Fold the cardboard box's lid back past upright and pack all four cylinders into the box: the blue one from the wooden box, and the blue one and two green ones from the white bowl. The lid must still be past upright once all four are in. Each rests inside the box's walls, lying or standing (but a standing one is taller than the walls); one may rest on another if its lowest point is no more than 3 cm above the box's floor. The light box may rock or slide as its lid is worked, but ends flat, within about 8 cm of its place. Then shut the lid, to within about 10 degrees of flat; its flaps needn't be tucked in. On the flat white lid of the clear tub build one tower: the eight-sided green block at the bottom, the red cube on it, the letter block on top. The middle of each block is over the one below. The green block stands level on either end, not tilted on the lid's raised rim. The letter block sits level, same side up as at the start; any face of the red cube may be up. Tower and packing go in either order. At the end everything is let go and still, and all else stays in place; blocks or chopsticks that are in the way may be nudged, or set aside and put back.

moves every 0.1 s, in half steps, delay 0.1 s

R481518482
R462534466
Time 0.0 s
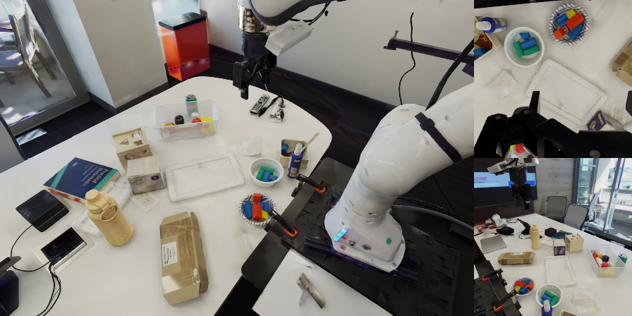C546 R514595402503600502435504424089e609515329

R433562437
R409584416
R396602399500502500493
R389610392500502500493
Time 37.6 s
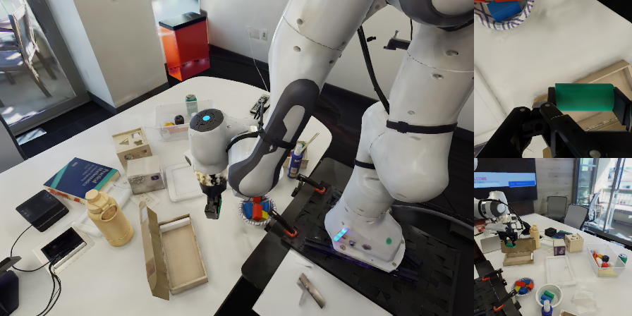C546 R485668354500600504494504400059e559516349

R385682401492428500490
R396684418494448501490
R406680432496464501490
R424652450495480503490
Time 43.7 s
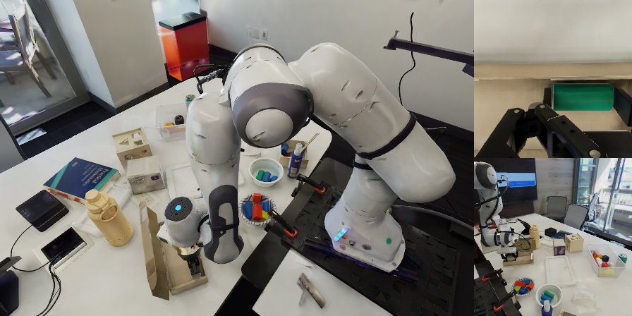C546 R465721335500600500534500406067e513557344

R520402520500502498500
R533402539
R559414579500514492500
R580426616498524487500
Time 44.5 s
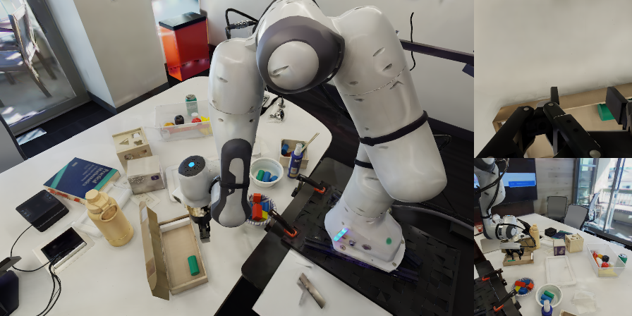C546 R477704359504600500511500401054e525540357

R614464640496558481470
R612468639498556481480
R612472639497544483470
R612476639499534485476
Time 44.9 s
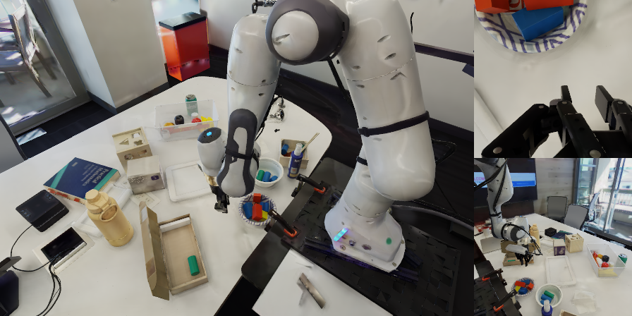C546 R494701382512599497480500402028e532535369

R612482639498520491478
R614486640497510493488
R617488638496502497491
R617490638
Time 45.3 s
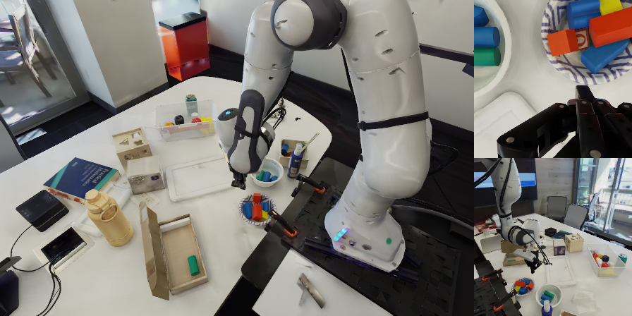C546 R510700404515599496467502406001e539534378

R609494628496494499500
R598496620496494499500
R574502599498494500500
R555508579498492500500
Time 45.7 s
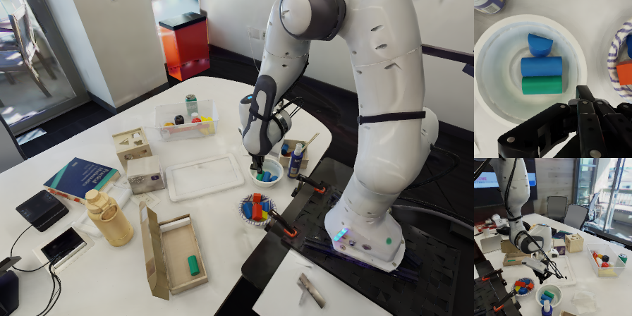C546 R528700423516599495465501406000e547534387

R529510549498492500500
R511512527496492499500
R499510514496492499500
R496508509496492499500
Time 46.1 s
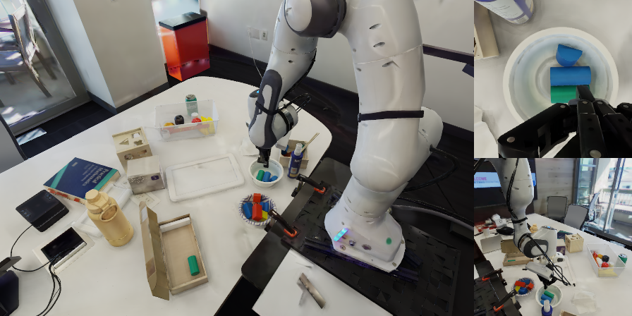C546 R533700430516599495465501406000e550534391

R496508509498494500500
R498506508498494500500
R498506508
R501504506
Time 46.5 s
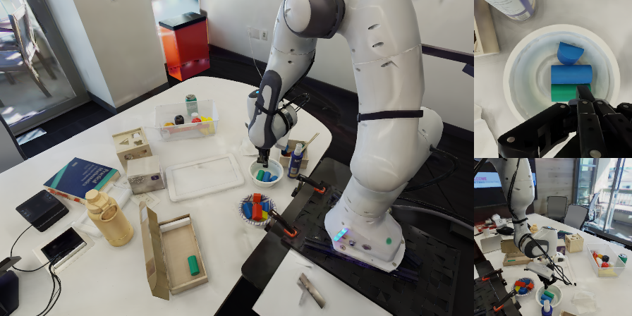C546 R533700431516599496467501405000e550535392

R502502502
hold
hold
hold
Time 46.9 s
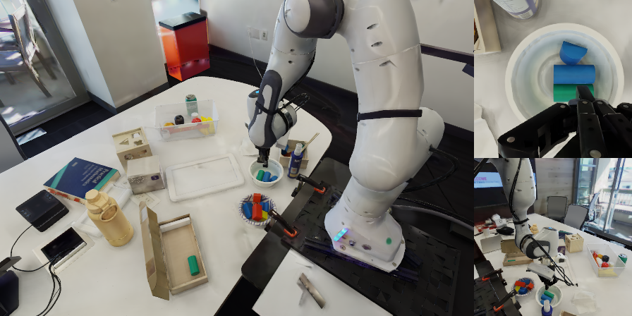C546 R533701432516599495468500405000e550536393

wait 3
R505516497503500496500
R509534496507500495500
R513554495507502495500
R513570498509502498500
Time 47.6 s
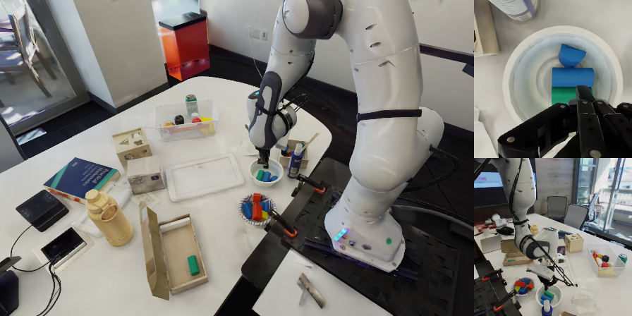C546 R534703431517598495469500405000e549537393

R510570502506502499500
R507564507506502501500
R503554513506504501500
R499548514508504502500
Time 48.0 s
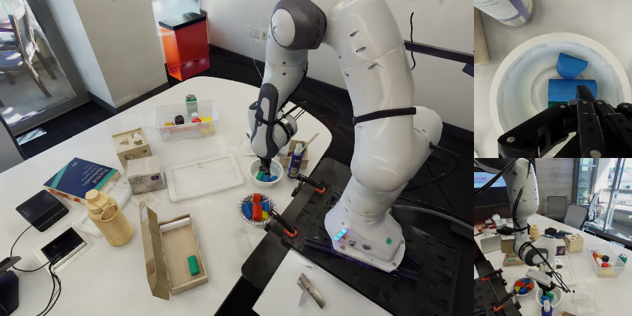C546 R536711429518598495470501405000e544543396

R497532514508504502500
R498522512508504502500
R498512512506502501500
R498506512506502501500
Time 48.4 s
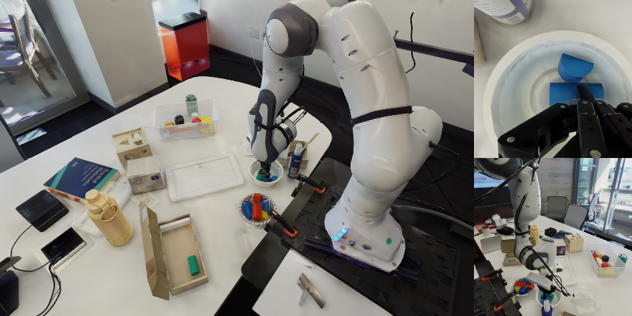C546 R536716429518598495469501405000e542547399

R498504512506502501500
R498504510506502501500
R499504506506502501500
R500504502
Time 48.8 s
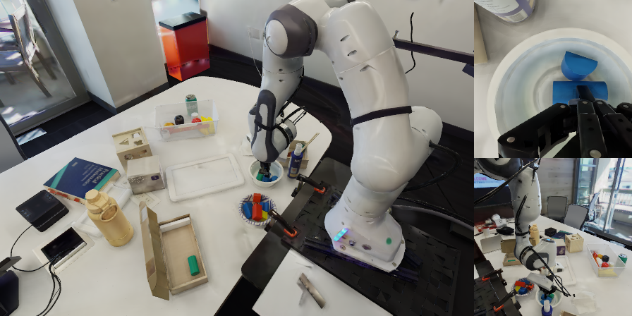C546 R536716430518598497469502405000e542548399

hold
R502502498
R505502497
R505502497
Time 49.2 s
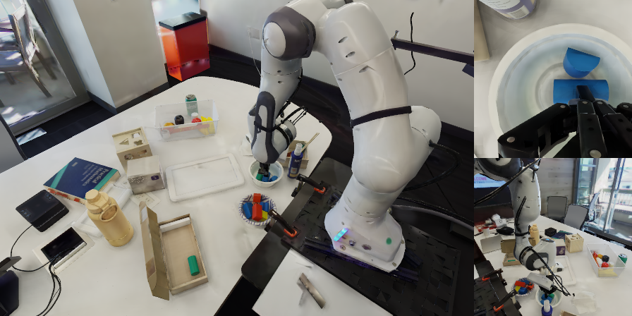C546 R535716431518598498469504405000e541548398

R505502497
R505502497
R505502497
R503502496
R503502496
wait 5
R500504498
R500504498
R500504498
R500504498
R500504498
R500504498
R500504498
R500504498
R500504498
R500504498
R500504498
R500504498
R500504498
R500504498
R504504503
R507504507
R509504514
R512504519
R516504524
R519504528
R517504526
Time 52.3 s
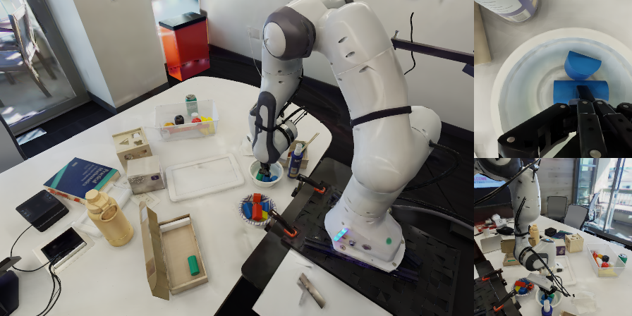C546 R536716431518598498468504405000e541548398

R514504523
R509504518
R505504517
R503504515
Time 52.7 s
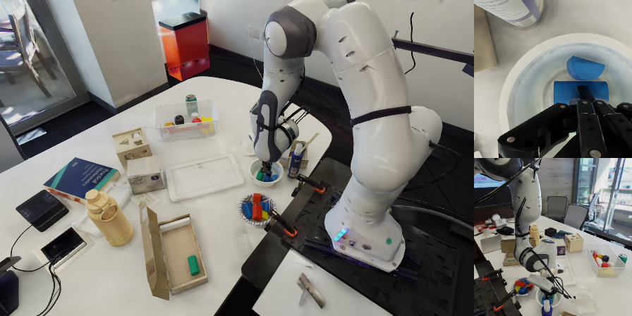C546 R538716433518598498467504406000e542548399

R503504515
R502504513
R500504512
R498504508
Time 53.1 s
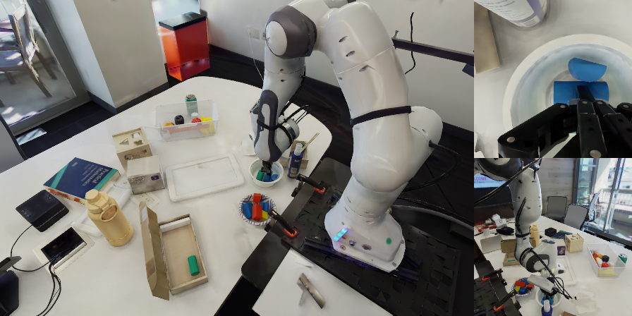C546 R538716434517598499468504405000e543548400

R499504506
R499504504
R499504504
R499504504
R499504504
R499504504
R499504504
R499504504
R499504504
R499504504
R499504504
R500486502
R500468500
R490458500498500500540
R479446502498500500540
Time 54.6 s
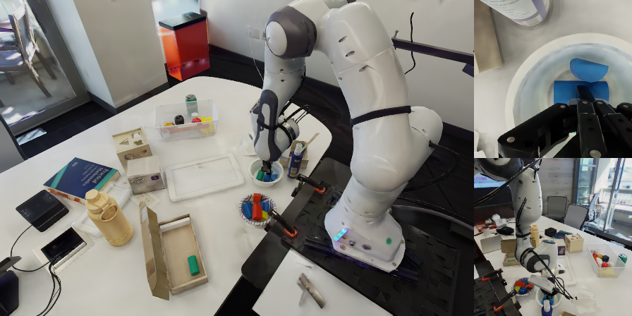C546 R538716434517598499468504405001e543548400

R478448500498500500540
R480452498498498500540
R485476493498498500540
R490500490498498500540
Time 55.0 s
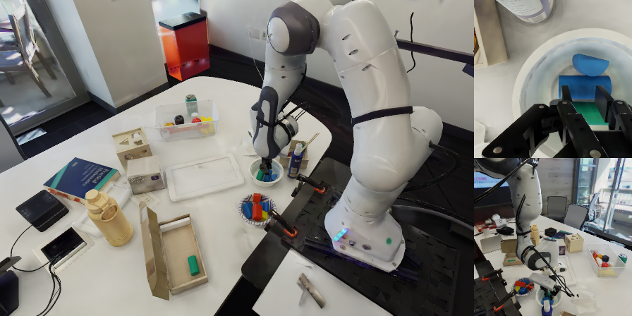C546 R537713436517598499468505405037e544547399

R492518488496498499537
R494532489498500500527
R489526494498500502518
R484514499500500502508
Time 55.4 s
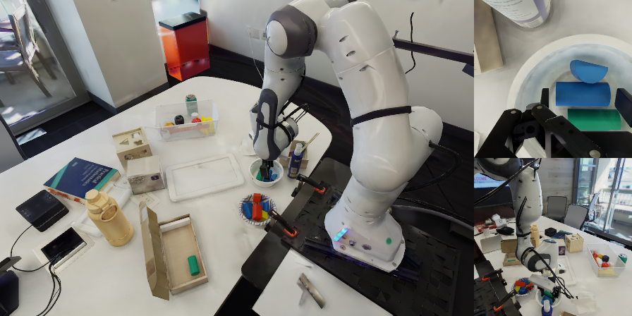C546 R538716434519598498468504405071e543548400

R479502502
R477492503
R477488503
R479486502
